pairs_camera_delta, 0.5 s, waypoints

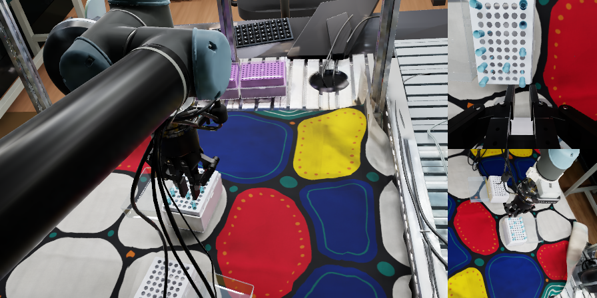R -62 75 872, 13 73 67, 94 11 -32, 20. Camera 738, -13 -73 -66

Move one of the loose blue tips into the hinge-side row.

position x=+4 y=+19 z=+18 rotation rx=+0.1 ry=+0.4 rz=+0.4 grip=+1
